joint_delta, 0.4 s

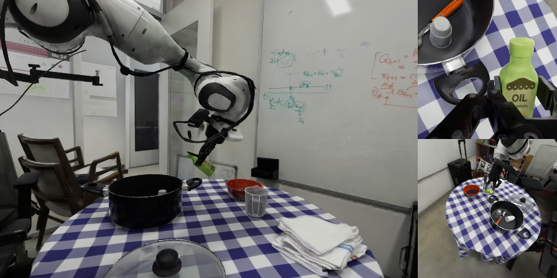R joints -4 52 7 -66 30 105 29, 717 137 178, -17 57 -80, 65 67 34, 39. Camera 360 -541 338, 50 86 -10, 87 -50 3

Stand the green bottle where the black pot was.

R394562525571605374590461
